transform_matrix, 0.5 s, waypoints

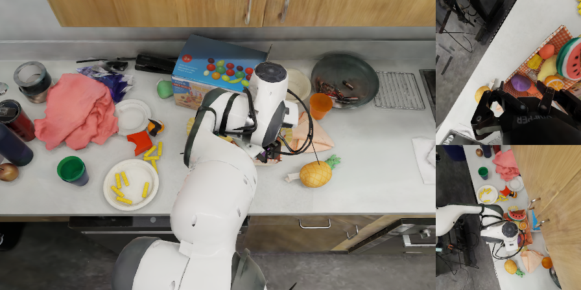R 630 -154 148, -2 -1 -100, 75 66 -2, 88. Camera 157 -56 1073, 46 2 -89, 4 -100 0
matrix: -0.661 0.750 -0.018 0.630 0.751 0.661 -0.011 -0.154 0.003 -0.021 -1.000 0.148; gripper: 0.088

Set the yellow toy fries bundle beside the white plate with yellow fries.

matrix: -0.692 0.721 -0.034 0.668 0.720 0.693 0.045 -0.106 0.057 0.007 -0.998 0.128
